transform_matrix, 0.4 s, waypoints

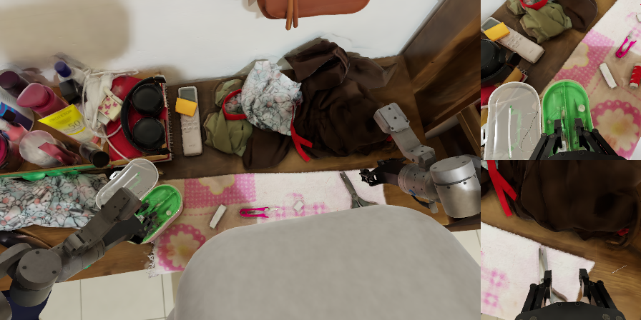R 264 -254 89, 34 12 -93, 32 -95 0, 36. L 227 233 101, 42 -54 -73, -79 -61 0, 18. Camera 118 54 896, 24 -3 -97, -12 -99 0
right matrix: 0.884 0.324 0.338 0.264 0.302 -0.946 0.118 -0.254 0.358 -0.002 -0.934 0.089; gripper: 0.036
left matrix: 0.451 -0.789 0.417 0.227 -0.574 -0.615 -0.541 0.233 0.683 0.004 -0.730 0.101; gripper: 0.018

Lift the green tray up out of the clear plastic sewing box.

right matrix: 0.884 0.323 0.338 0.265 0.301 -0.946 0.117 -0.254 0.358 -0.002 -0.934 0.089
left matrix: 0.456 -0.784 0.421 0.227 -0.570 -0.621 -0.538 0.234 0.683 0.005 -0.730 0.078; gripper: 0.016
